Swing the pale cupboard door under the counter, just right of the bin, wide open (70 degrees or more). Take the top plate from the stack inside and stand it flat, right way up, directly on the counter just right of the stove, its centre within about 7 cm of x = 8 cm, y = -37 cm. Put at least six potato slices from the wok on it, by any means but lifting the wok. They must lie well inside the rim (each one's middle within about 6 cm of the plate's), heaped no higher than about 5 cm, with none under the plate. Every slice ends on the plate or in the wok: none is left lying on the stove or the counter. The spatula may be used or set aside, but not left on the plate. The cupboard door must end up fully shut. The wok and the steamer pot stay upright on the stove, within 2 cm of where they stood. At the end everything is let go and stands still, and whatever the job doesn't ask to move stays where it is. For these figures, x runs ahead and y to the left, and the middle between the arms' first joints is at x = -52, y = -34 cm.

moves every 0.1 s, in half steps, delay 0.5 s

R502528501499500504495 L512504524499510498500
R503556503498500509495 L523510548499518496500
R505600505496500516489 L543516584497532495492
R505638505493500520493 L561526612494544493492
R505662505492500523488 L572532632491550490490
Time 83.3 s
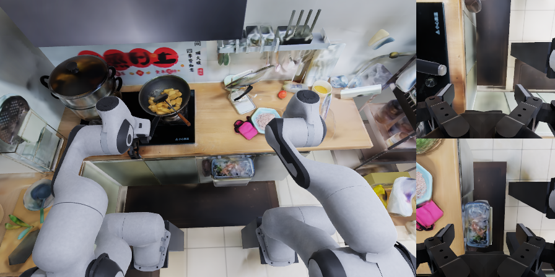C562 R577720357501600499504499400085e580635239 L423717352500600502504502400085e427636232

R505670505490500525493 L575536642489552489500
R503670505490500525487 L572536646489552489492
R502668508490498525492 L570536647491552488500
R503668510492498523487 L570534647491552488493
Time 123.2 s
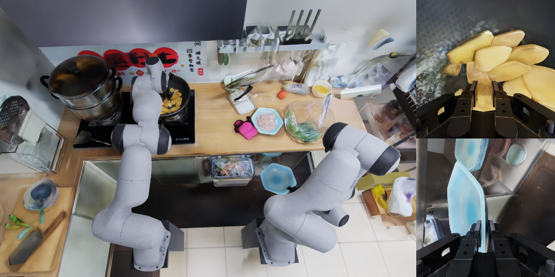C562 R615818333458568560541573445010e620661324 L430776467502600509592502460020e435684346

R442370561509498494490
R413410579509500496490
R395442590507502496490
R389468598505504497490
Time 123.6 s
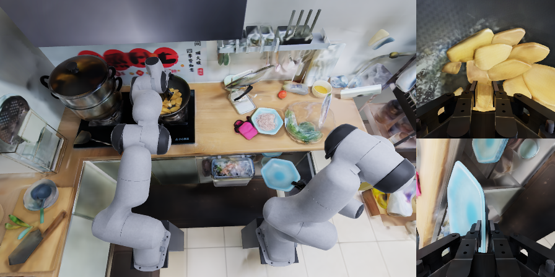C562 R614794334451569553547572450010e606640306 L430776467502600509592501461020e435684345

R390482601503506497490
R393490603503506497490
R398490606503506497490
R401492611503506497490
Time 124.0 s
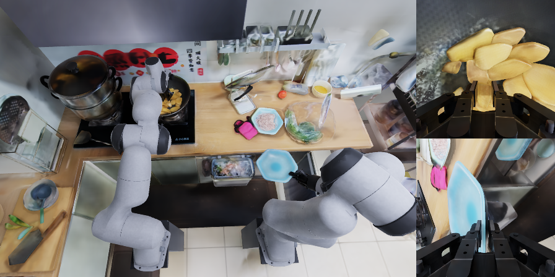C562 R601776344448567553549575455010e592629282 L430776467502600509592501461020e435683345

R405494618503506497490
R404500623503506497490
R403504625503506497490
R399508626501506498490
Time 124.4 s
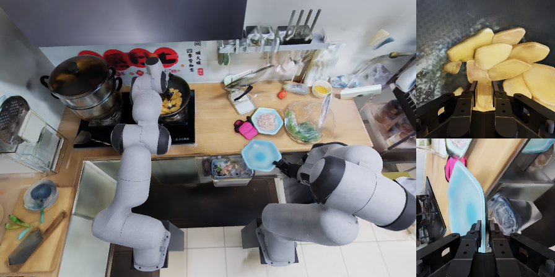C562 R580773358446564554547576456010e586628282 L430776467502600509592501461020e435683345

R397510627501506498490
R395514627501508498490
R396520629502508499490
R396538629504508501490
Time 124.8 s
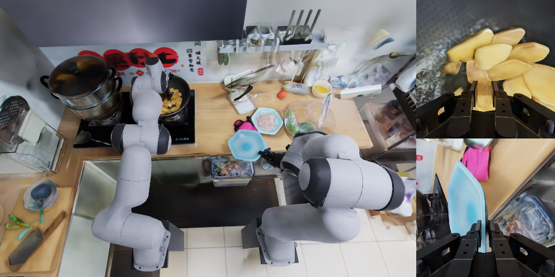C562 R563771372445562556546579459010e581629289 L430776467502600509592502460020e435683345

R399554628504508501490
R409580623506508500490
R418598619508506500490
R436598604508506500490
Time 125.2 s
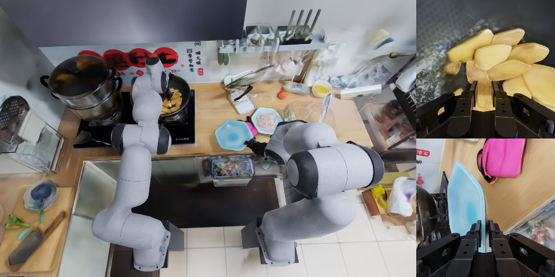C562 R547770385443560557545580460010e576631298 L430776467502600509592502460020e435683345

R449590590508506500490
R473572569508506498490
R485556554507506496490
R496542540507506496490
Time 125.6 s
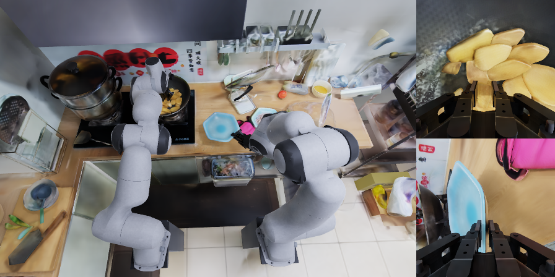C562 R530774399442556558541583461010e570637311 L430776467502600509592502460020e435683345

R500536533505506497490
R501524529505506497490
R503514528505506497490
R503508528507506496490
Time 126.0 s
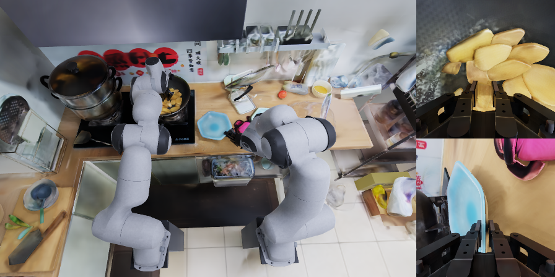C562 R522787408441555559539584462010e565648326 L430776467502600509592502460020e435683345

R505504526507506496490
R504504524507504496490
R504504524507504496490
R503504520505504497490
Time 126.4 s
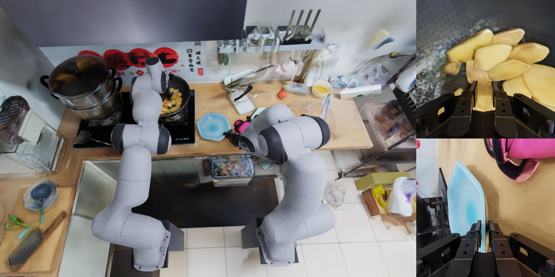C562 R521791409441555559539584462010e564651329 L430776467502600509592502460020e435683345

R504504515
R502504508
R503502503
hold
